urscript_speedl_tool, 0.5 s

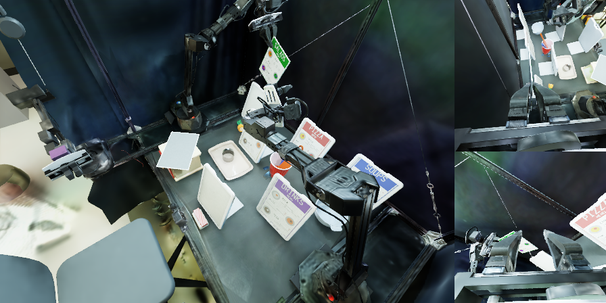R 231 406 608, 75 -4 66, 34 88 -33, 46. L 196 350 898, 37 72 -59, -89 7 -46, 1. Camera 772, 0 77 64, 100 0 0

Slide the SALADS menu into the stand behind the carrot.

speedl(in_tool([0.000, 0.000, 0.000, 0.00, 0.00, 0.00]), a=5) # right
rq_move(64) # right
speedl(in_tool([-0.042, -0.005, -0.038, -0.21, 0.43, -0.31]), a=5) # left
rq_move(255) # left
